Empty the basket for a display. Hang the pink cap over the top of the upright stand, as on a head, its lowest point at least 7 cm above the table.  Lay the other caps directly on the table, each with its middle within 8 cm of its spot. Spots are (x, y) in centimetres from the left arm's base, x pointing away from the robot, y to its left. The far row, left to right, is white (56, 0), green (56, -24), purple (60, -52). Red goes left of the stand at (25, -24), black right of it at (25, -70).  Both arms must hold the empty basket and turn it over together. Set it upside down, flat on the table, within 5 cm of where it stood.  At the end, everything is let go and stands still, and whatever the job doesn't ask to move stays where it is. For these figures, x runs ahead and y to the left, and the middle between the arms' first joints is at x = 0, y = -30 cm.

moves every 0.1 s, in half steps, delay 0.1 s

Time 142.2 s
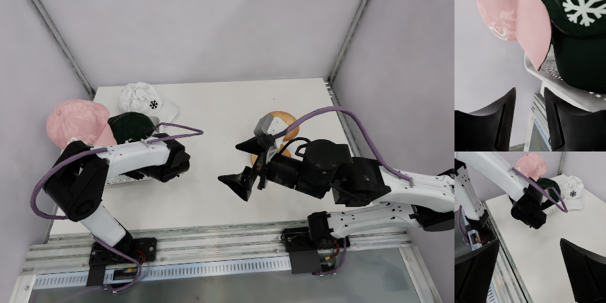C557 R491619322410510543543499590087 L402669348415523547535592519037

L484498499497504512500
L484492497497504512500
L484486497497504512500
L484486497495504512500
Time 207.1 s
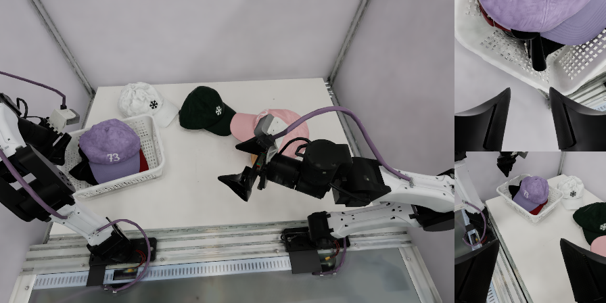C557 R491619322410510543543499590087 L359667355513595530578508438052

L510520495495498486500
L510520495495498486500
L510520495495498486500
L512520497495500486500
L512520497495500488500
L512520497495500488500
L512520497495500488500
L512520497495500488500
L512520497495500486500
L512520497495500486500
L512520497495500488500
L512520497495498488500
L510520497495498488500
L512548495501496490500
L514574495509496493500
L514590497513494493500
L505574510520494500500
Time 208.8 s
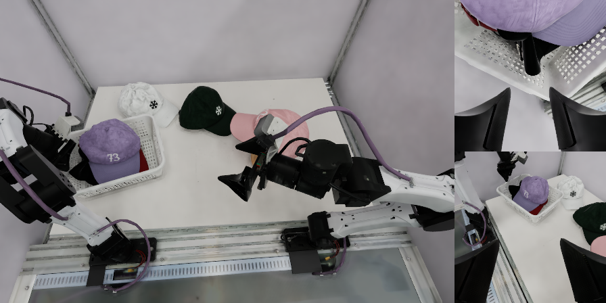C557 R491619322410510543543499590087 L361675351516595527579504438052

L496540526522494502500
L497534532520496500500
L499530532516496497500
L506532527512496495500
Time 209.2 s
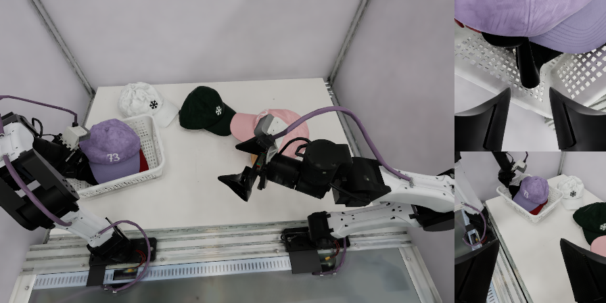C557 R491619322410510543543499590087 L361683352513594532579510439052

L510530525509496493500
L512524523509496493500
L514524521507496491500
L516528519505498490500
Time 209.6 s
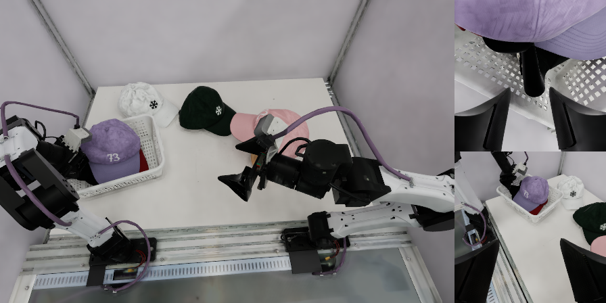C557 R491619322410510543543499590087 L360687353511593535579513440052

L516528519505498490500
L517526517503498490500
L517522513503496490500
L515520511501496488500
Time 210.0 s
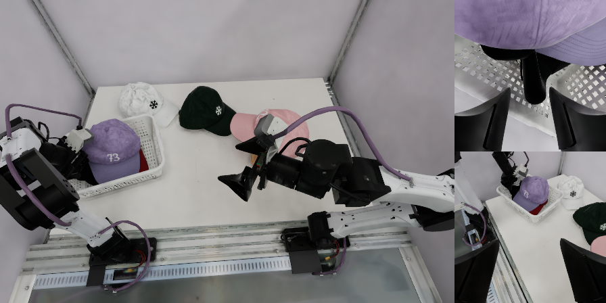C557 R491619322410510543543499590087 L360689355510593536579514440052

L515520509501496488500
L515520509501498488500
L515520509501498488500
L517520508499498488500
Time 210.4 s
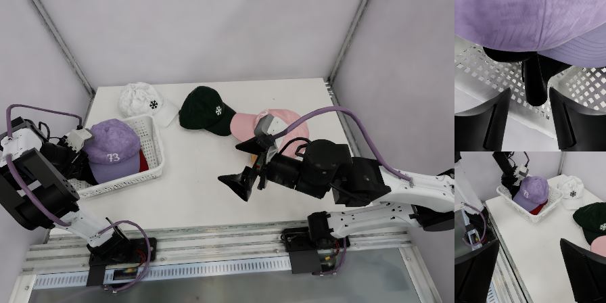C557 R491619322410510543543499590087 L360689355510593537579515441052

L517520508499498488500
L517520508499498488500
L518520506499498488500
L518520506499498488500
L518520506499498488500
L518518506499498488500
L518518506499498488500
L516518505499498488500
L514516505499498488500
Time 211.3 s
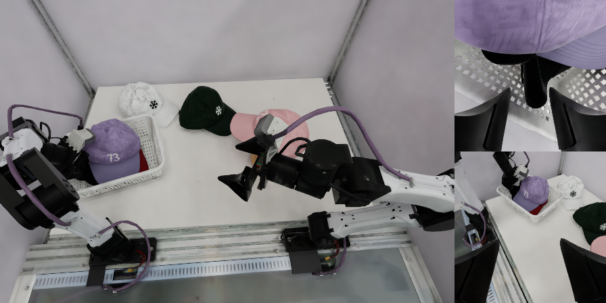C557 R491619322410510543543499590087 L361689355510593536579515441052

L514516505499498488500
L514514505501498490500
L514512505501498490500
L514512505501498490500
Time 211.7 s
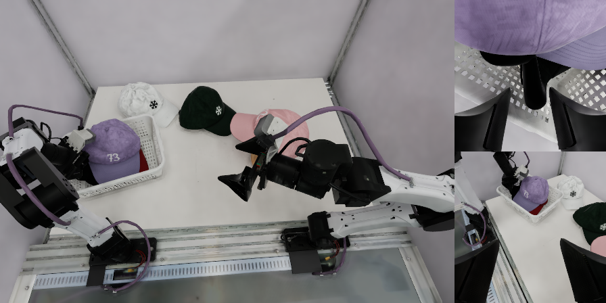C557 R491619322410510543543499590087 L361690355511593536580514441052

L514510505501498490500
L514510505501498490500
L514510505501498490500
L513510507501498490500
L514510505501498490500
L512510505501500492500
L510510505501500492500
L510510505501500492500
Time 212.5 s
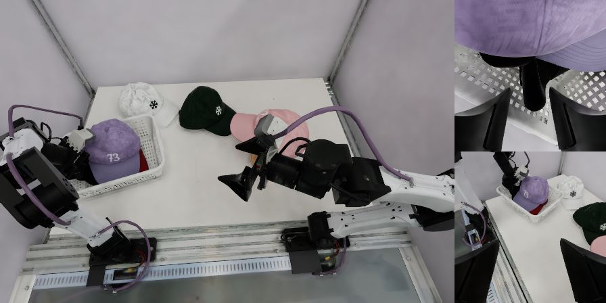C557 R491619322410510543543499590087 L361690356511592536580513442052

L510510503501500492500
L508510503501500494500
L508510503499500494500
L510512503499500494500
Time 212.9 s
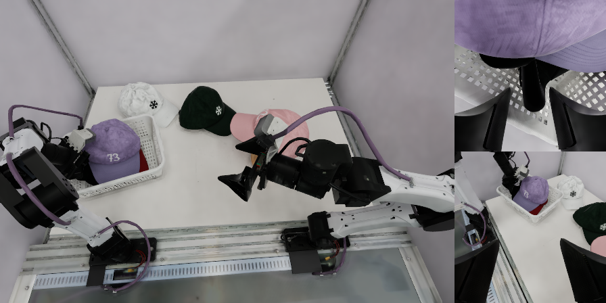C557 R491619322410510543543499590087 L362690356512592537580513442052

L514516505
L516518505
L518520506
L512516505501498494460
L508512505500498496460
L506508504500498496460
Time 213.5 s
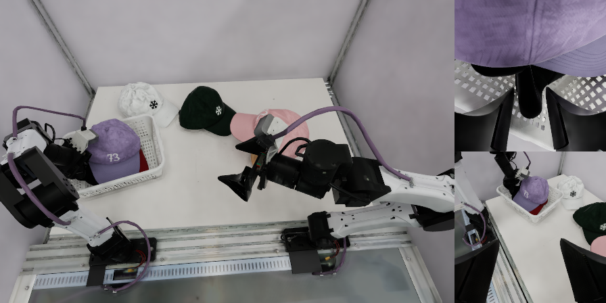C557 R491619322410510543543499590087 L363692356513592536580512441031

L506508504500500496470
L506508504500500496470
L506508504500500496470
L510482503505502492490
L514454503509504489490
L520434504513506487490
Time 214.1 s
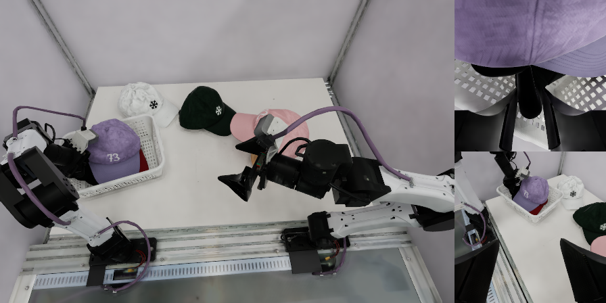C557 R491619322410510543543499590087 L363692356513592536580512441031

L527414508517508483490
L529400509522506482490
L532392507524506480490
R496496504484506503460 L536386503524500480490
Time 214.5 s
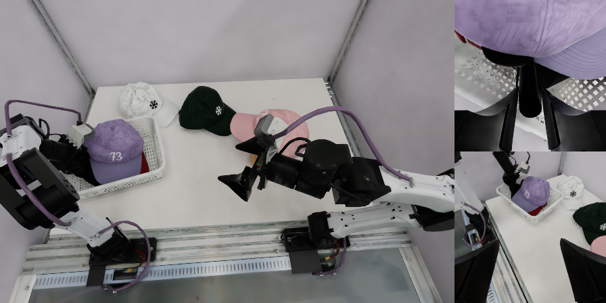C557 R491619322410510543543499590087 L365685357518590540580510441031

R489492507470512503460 L540386497522496478490
R485488511455520506460 L545382494522488476490
R485486517447524506483 L545380490524480474490
R488490521445528507488 L545376490526472474490
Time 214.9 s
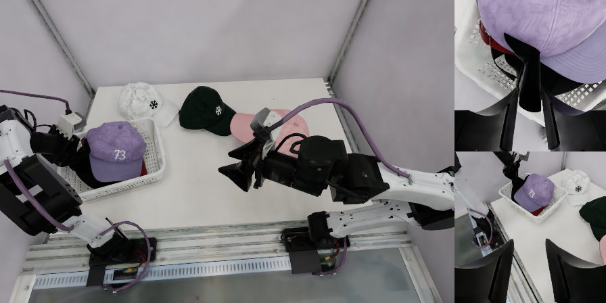C557 R488618322411513544546510588040 L368672358522585548582510444030

R494492524443532507500 L545374490528468474490
R500496518457524506500 L537400495522474480490
R500496518459526507500 L534398501524474478490
R500498522459528507500 L531394509526474478490
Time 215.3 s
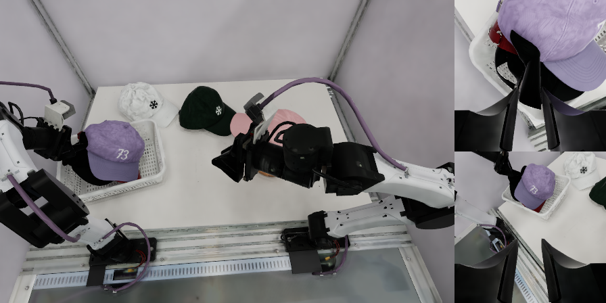C557 R485616324416522549554532578032 L372659356521579558589509456030

R502494520467524505500 L525404510526478480490
R500490522465526507500 L527388512532480483490
R502494524463528507500 L527378514536484483490
R502494522467526507500 L525386516533486485490
